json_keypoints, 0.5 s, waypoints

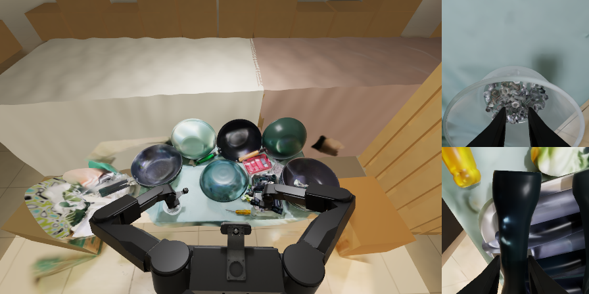R 384 -198 58, 0 0 -100, 95 -30 0, 28. L 382 335 42, 0 0 -100, -84 -54 0, 22. Camera -107 37 1171, 64 2 -77, 2 -100 -1
{"right": {"points": [384.4, -197.5, 178.1, 361.1, -190.9, 58.2, 406.7, -205.1, 58.1]}, "left": {"points": [381.9, 335.1, 162.1, 364.5, 323.8, 42.1, 399.8, 346.7, 42.2]}}

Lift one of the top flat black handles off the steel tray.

{"right": {"points": [399.3, -166.4, 241.5, 389.0, -157.6, 121.9, 408.4, -162.4, 121.5]}, "left": {"points": [359.2, 308.2, 250.6, 368.3, 309.1, 129.0, 406.7, 326.6, 139.8]}}
